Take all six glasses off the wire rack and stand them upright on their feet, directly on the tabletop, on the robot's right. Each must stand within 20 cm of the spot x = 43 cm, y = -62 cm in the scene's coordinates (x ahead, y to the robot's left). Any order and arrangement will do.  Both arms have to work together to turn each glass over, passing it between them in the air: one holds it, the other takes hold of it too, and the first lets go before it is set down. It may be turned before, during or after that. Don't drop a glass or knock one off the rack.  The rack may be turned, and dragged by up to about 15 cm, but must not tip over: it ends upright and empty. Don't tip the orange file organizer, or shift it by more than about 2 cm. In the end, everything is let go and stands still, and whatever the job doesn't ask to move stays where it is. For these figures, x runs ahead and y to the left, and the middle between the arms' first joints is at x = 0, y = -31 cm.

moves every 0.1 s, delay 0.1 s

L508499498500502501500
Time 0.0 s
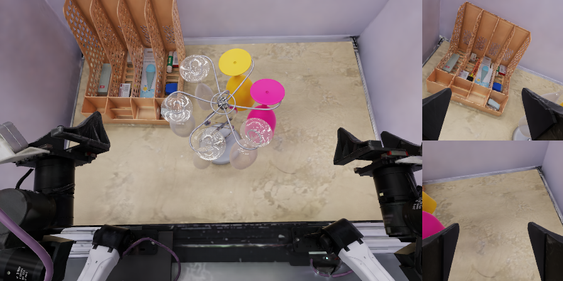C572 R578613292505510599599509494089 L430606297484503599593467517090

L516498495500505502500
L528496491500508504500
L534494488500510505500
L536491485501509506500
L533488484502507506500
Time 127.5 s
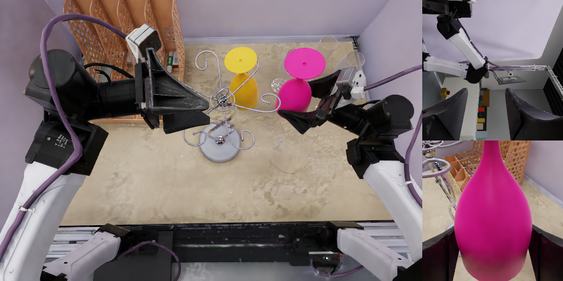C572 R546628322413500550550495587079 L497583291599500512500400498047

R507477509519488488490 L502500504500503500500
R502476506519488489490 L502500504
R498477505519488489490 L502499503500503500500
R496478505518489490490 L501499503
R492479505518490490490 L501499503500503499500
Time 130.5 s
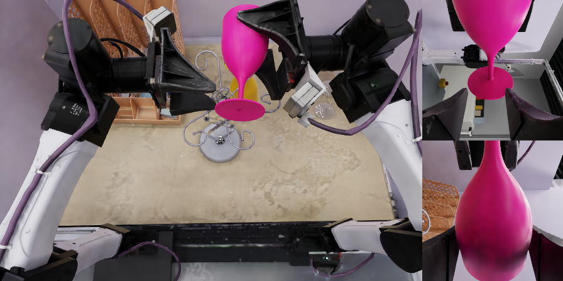C572 R508579320400498495503400498079 L500582298600500501500400501047

R486509508497501497490
R489512507495501497490
R491515506494501497490
R492515506494501497490
R492514506494501498490
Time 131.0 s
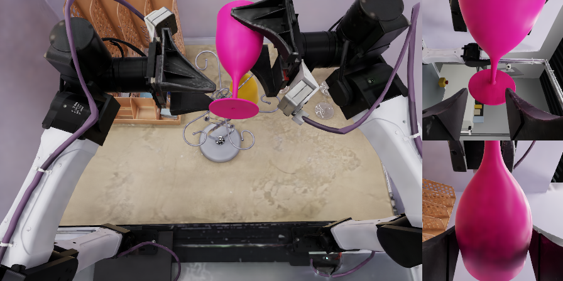C572 R506578321400498495502400495079 L500583298600500500500400502047

R492514506494501498490
R494513505494501498490
R496510504495501498490
R499506502496501499490
R500502500
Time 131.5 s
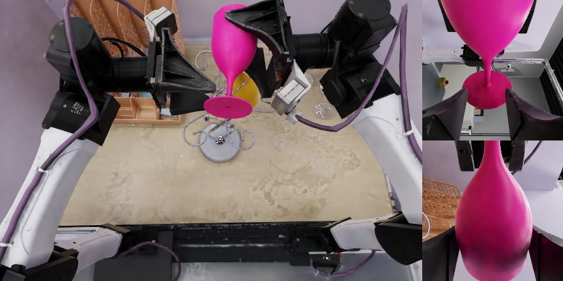C572 R504582323400500496500400500079 L500582298600500500500400501047

hold
hold
hold
L505501501500503500500
L510501502500507500500
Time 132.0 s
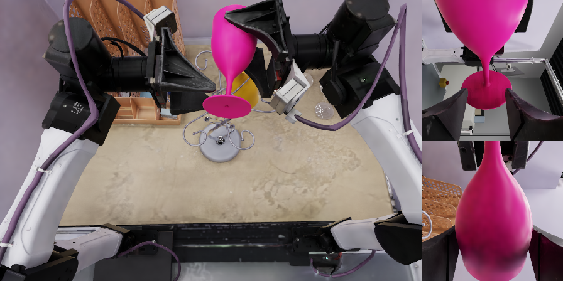C572 R504582323400500496500400501079 L500582298600500500500400501047

L514501502500508500500
L515502499499508500500
L515501494499508500500
L513499491500507500500
L512497491500506500500
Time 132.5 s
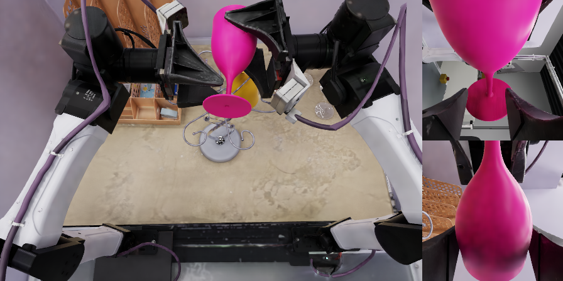C572 R504582323400500496500400501079 L503583301600500494500400501047

L513499492500505500500
L512501493499505501500
L511502494499504501500
L509502495498503501500
L507503495498503501500
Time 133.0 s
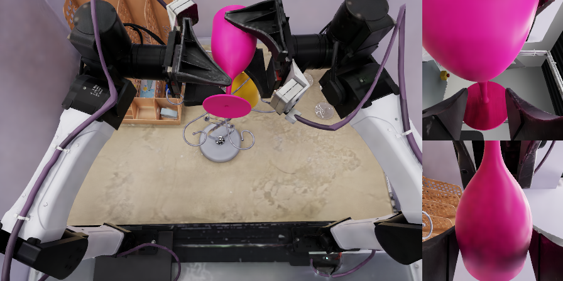C572 R504582323400500496500400501079 L506582300600500490500400499047

L506503494498502501500
L505503495498502501500
L505503494
L505503495
L505503495
L503503497
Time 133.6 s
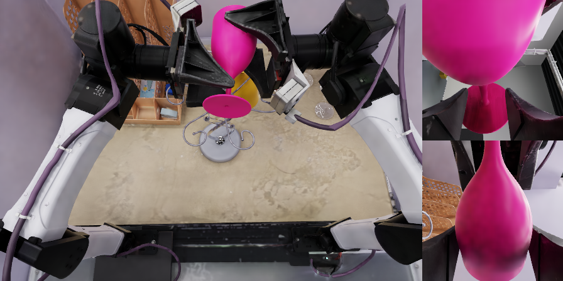C572 R504582323400500496500400501079 L507582299599500488500400500047

L501502499
hold
hold
hold
hold
